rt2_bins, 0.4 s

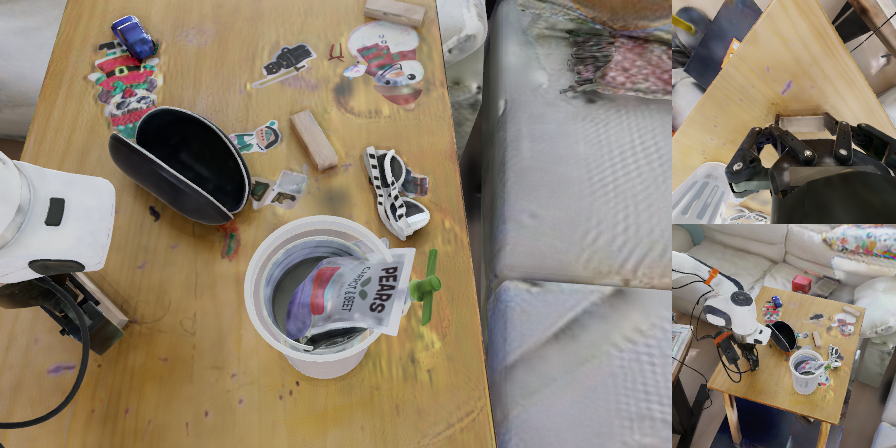R 508 -88 14, -1 1 -100, -62 78 1, 75. Camera 720 -302 535, 8 45 -89, 99 -17 0

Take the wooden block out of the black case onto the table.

0 128 128 128 128 128 128 152
